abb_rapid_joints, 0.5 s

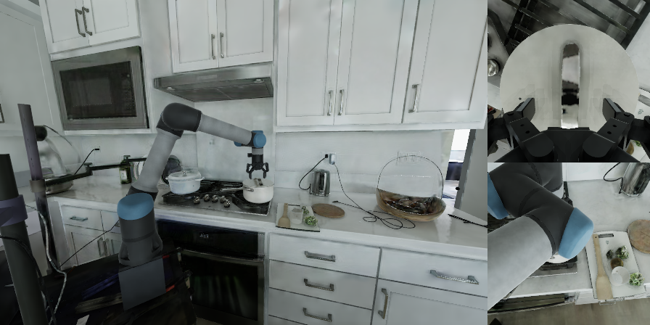R joints -180 -65 81 -106 -90 -74, 659 130 191, 0 0 -100, 96 -28 0, 85. Camera 64 -729 465, 49 86 -16, 87 -50 -1
MoveAbsJ [-180.3,-64.5,81.0,-106.4,-90.1,-74.3], vmax, fine, tool0;
g_MoveTo 84.9;

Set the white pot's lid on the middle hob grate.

MoveAbsJ [-180.3,-64.5,81.0,-106.3,-90.1,-74.2], vmax, fine, tool0;
g_MoveTo 41.9;
